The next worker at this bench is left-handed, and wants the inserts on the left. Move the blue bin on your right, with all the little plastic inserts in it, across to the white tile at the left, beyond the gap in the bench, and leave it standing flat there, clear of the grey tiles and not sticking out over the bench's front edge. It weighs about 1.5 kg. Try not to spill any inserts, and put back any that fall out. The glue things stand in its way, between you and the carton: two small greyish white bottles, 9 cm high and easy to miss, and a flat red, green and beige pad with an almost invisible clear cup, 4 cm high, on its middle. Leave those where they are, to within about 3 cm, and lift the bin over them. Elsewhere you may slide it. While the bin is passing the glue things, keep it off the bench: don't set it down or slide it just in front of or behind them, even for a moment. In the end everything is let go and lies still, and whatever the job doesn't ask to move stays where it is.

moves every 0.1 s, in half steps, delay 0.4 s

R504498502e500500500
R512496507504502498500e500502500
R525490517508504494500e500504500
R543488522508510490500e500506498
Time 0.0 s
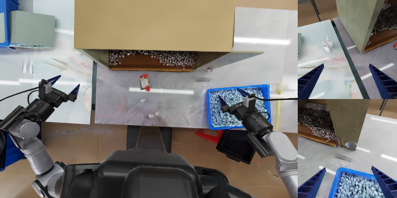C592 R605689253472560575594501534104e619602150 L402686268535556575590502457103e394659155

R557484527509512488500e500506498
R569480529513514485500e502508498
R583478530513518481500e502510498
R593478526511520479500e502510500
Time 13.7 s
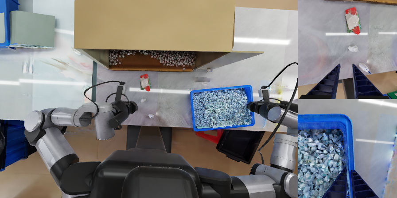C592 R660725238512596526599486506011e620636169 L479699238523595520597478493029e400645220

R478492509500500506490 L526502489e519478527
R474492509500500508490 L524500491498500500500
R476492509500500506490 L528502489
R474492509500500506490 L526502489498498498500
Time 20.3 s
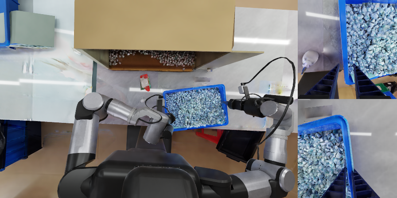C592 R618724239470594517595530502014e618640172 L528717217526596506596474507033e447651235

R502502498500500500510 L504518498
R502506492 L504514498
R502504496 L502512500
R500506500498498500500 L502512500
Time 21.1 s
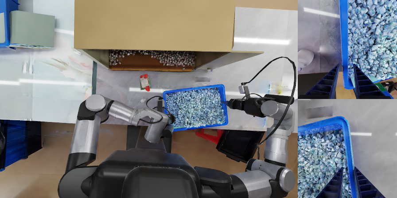C592 R618724240470594517595530503026e619640172 L529723215527596504596473510033e447655233

R500506498 L500508500e504492506
R498506500498496500500 L500506504
R498506498 L500506504
R498504498500496502500 L500504502
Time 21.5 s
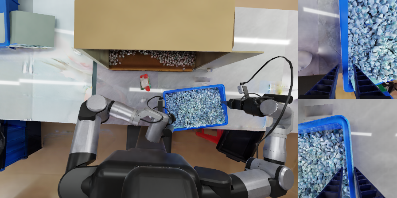C592 R618725239469594516595530506026e618640173 L530725214527596504596473510033e448655232

R500506498 L500504500
R500504498 L502506500
R498502498500498500500 L502506500
R498504498 L502506500
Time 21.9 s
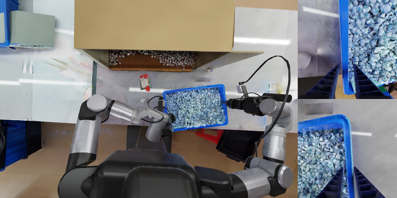C592 R618726240469594515595530508026e618641174 L530726215526596504596473510033e448655233

R498504498500496500500 L502506500
R498504498 L500506500
R500504500 L500506502
R500504498 L500504500
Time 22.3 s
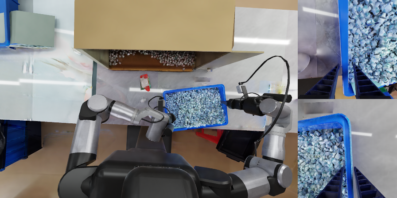C592 R618727240468594515595530509026e618641174 L530727215527596504596473510033e449655233

R500502498498498500473 L500502500498500500467
R500502498498498500473 L500500500498500500467e502492506
R502502500500500500484 L500500502500498500482e504492506
R502502500500500500484 L498500502500498502486
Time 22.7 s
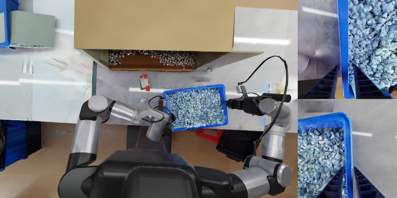C592 R618727239468594515595530511026e618642175 L531728215527596504596473510033e449655232

R502502500500500500484 L498500502500500502486
L498500502500500500486
hold
hold
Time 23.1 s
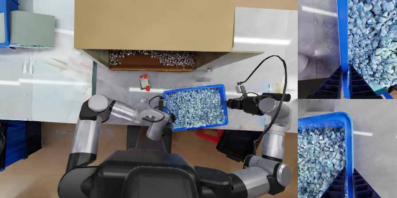C592 R617727239468594514594531511016e617642175 L531729215527596504596473511015e449655233

hold
hold
R502492500 L498490502
R502482500 L498480502
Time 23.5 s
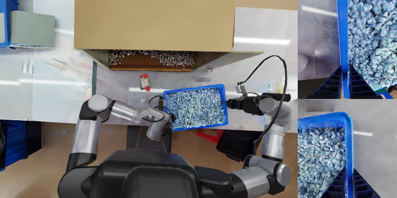C592 R617727239468594514594531511016e617642175 L531729215527596503596473511015e449654233

R504472502 L502472502
R506468504 L506470502
R506468504 L504472502
R504470504 L504472500
R504470504 L504472500
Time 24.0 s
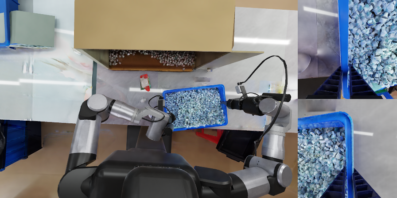C592 R617726239467594514594531511016e618641175 L530727215526597504596474511015e449653234

R504470504 L504472500
R506468504 L504470502
R506468504 L502470502
R504468504502502498490 L502472502
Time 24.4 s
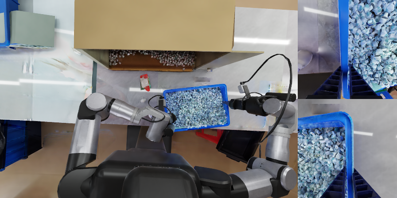C592 R617721239467594514594531511016e619639174 L530722216526597504596474511015e449651235

R504470502 L504472500
R506470504 L504470500500502500490
R506470506 L504470500
R506478504 L504482498
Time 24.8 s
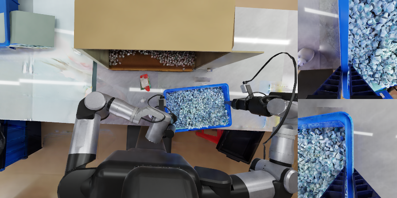C592 R617716240467594514594531511016e620636174 L530717216526597504596474511015e449649236

R504488504 L504492496
R504494502 L504496496
R504494502 L504496496
R504494504 L502496498
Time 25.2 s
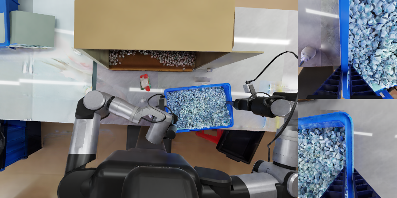C592 R617711240468594514595531510016e621633172 L530712217525597504596474510015e450646238

R504494504 L502498498
R504494504
R504496504
R502496504
R502496504
R502498502
R502498502
R502498502
R502498502
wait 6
R500486502 L498488500
R496476502 L494476502
R494472502 L492472504
R494474502 L490474504500502500490
R494472502500502500490 L490474504
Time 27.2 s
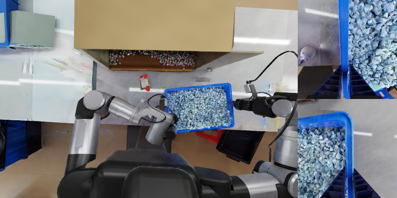C592 R617710240468594514595531510016e621633172 L531711217526597504596474510015e450646238

R494474500 L492476504
R488482501 L484482505
R480488501 L476488507500502500490
R478488501500502500490 L472488509
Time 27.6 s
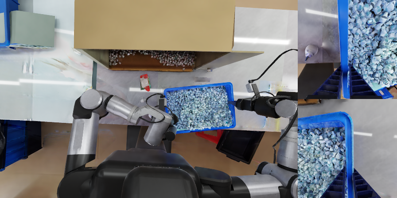C592 R616704240468594514595531510016e622630172 L529705217526596503596474509015e449643239

R478488501 L474488507
R478490501500502500490 L474488507500502500490
R478490501 L474490509
R478494503500502500490 L472494507
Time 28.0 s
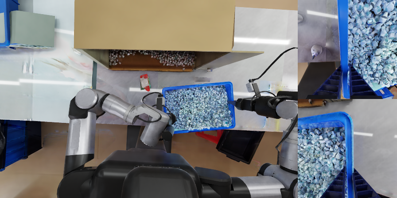C592 R613700241468594515595531509016e622628171 L526702218526596503596473508015e447641240

R476498503 L472500507500502500490
R474502501502504500490 L470502507
R474502501 L470502505
R474502503 L470500505498502502490
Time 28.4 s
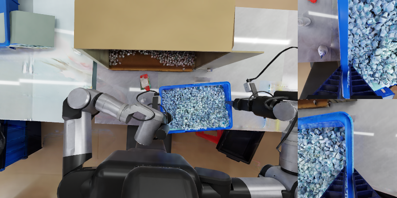C592 R608698240468594514595531508016e622627170 L521699220527596503596473507015e441640241

R474502503 L470500507
R484502503 L480502503
R484502503500502500490 L480502503
R478504501 L474502505500502500490
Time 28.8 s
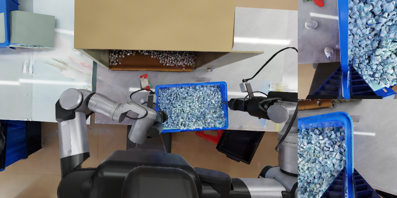C592 R602697240469594515595531506016e622627169 L515699221527596503596473505015e434639240

R474502503 L470502507
R474502503502502500490 L470502505
R474502503 L470502507
R472502503500502500490 L470502507498502500490
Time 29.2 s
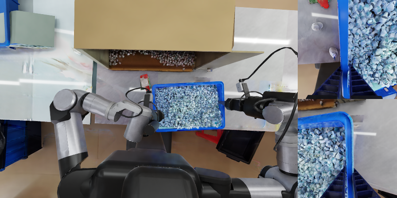C592 R598697241469594515595531505016e622627169 L511699222526596502596474504015e429638239

R484504503 L480502503
R484502505 L480502505
R478502503502502500490 L474502505
R472502503 L470502507500500502490
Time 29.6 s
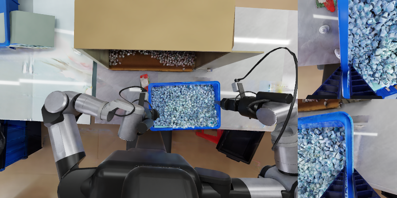C592 R593697241469594516595531504016e622627170 L505699224527596502596473502015e423637238

R472502503500502500490 L470502505
R472502503 L468502505500502500490
R472500503502502500490 L468502507
R484502503 L480502503
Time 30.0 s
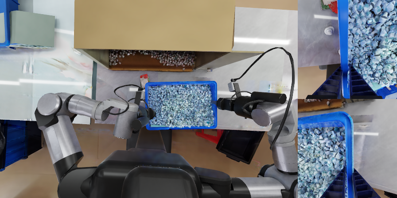C592 R588697241469594516595530503016e622627171 L500699225527596502596473501015e417636236

R484502503 L480502503
R476502503 L474502505
R472502505502502502490 L468502507498500502490
R472502503 L468502505
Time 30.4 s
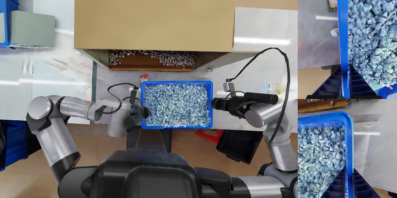C592 R583697241470594516595530501016e622628172 L495699226527596502596473500015e411635234

R472500503 L468502505e471502479
R472500505500502500490 L468504505500500502490e471502477
R470500505 L468504505
R470500503 L468502503498500500490
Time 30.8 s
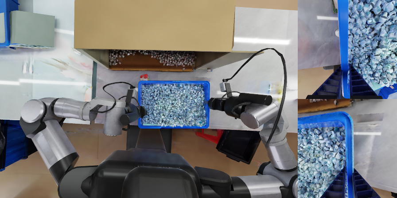C592 R579698241470594517595531500016e622628172 L491698227527596501596473499015e407633231

R470502501 L468502503
R472502499 L468504503498500502490
R472500499500502500490 L468502503
R472500499 L468502505
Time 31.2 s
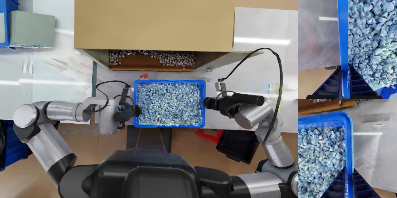C592 R573697242470594517595531499016e621630175 L484698228527596501596473498015e401632227

R472502501 L468504505500500500490
R472502499 L468504503
R472502499 L468502503
R472502499 L468502503
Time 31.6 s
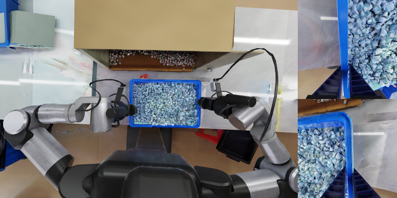C592 R567697242470594518595531498016e621631178 L478698229527596500596473497015e395629223

R472502499 L468502503
R474502497500500500490 L468502503500500502490
R474500499 L468502503
R472500499 L468502503
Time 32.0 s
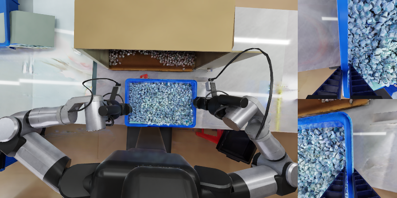C592 R562698242470594518595531497016e620633181 L473699230527596500596473497015e391626219

R470502499 L466502504
R470502499500502498490 L466502504498500500490e483490473
R472502499 L468502503e485490475
R474500499 L470504503
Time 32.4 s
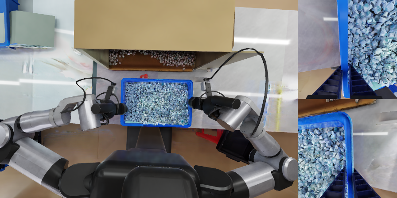C592 R556697242470594518595531497016e618636184 L467698230527596500596473496015e386622214

R474500499 L468504503
R470500499 L466502504
R470502499 L466502506
R470502499 L466502506
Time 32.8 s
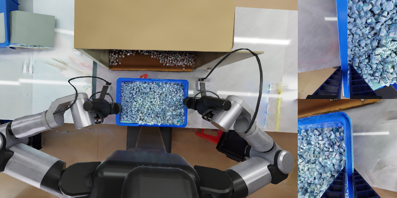C592 R550698242471594519595531496016e616639188 L462698231527596500596473495015e383619209

R470500499 L466502504
R472500497 L468502503500500502490
R472500497 L468504503
R472500497 L466502504
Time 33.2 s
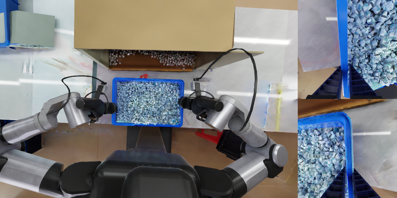C592 R544698243471594519595531495016e613642193 L455699231527596499596473495015e381614204

R470500499 L466502506
R470500499 L466502506
R470500497e487498525 L464502504
R472502497e489494523 L466502504
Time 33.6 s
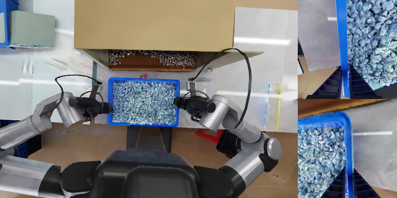C592 R538698242471594519595530496016e610645197 L450699231527596499596473494015e379609200

R472502499 L466502506
R470500499 L464504506
R470500499 L464504504
R468500499500500500490 L464502504
